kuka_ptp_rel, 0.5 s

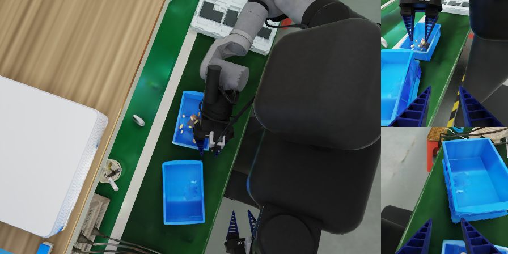R joints -41 -46 64 -127 -67 48 -122, 163 79 150, -19 77 -62, 96 27 4, 43. L joints 94 102 -4 -130 28 -48 119, 16 214 201, 36 -79 -49, -92 -39 -5, 44. Camera 204 133 1077, 5 -13 -99, -94 -34 0

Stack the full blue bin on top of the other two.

R: PTP_REL {A1 6.62, A2 -9.76, A3 -2.92, A4 -2.12, A5 -1.66, A6 -1.88, A7 -4.74}
R: GRIP(43.8)
